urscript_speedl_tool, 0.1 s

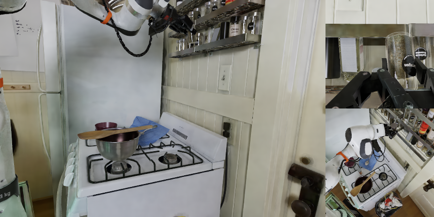R 125 -216 895, 82 42 39, -43 0 90, 42. Camera 340, 1 16 99, 100 -4 0

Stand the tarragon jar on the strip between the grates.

speedl(in_tool([0.006, -0.001, -0.010, 0.00, 0.03, 0.01]), a=5)
rq_move(251)
